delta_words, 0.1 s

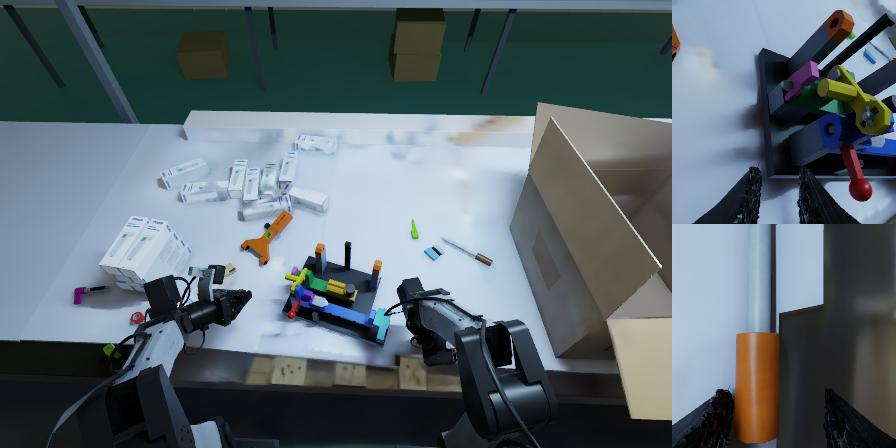R 263 852 278, 49 87 -5, -4 -3 -100, 47. L -223 746 379, 64 45 62, 75 -53 -39, 21. Camera 872, -1 78 62, 100 1 0

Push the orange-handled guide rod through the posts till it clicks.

R down 1 away 8 tipaway 2 ccw 1 open 1 L right 0 close 1
